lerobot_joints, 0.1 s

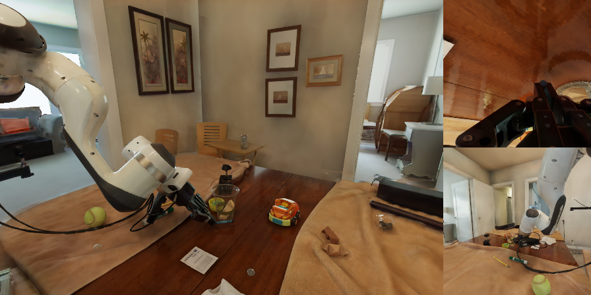R joints 71 54 -63 -137 -45 193 111, 570 34 32, 53 -38 -76, 58 81 0, 7. Camera 192 -445 445, 64 72 -27, 75 -66 -1
{"j1.pos": 70.6, "j2.pos": 53.6, "j3.pos": -62.8, "j4.pos": -137.1, "j5.pos": -44.7, "j6.pos": 193.2, "j7.pos": 111.3, "grip.pos": 8}

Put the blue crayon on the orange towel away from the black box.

{"j1.pos": 84.2, "j2.pos": 42.0, "j3.pos": -69.4, "j4.pos": -145.6, "j5.pos": -45.3, "j6.pos": 183.8, "j7.pos": 110.8, "grip.pos": 0}
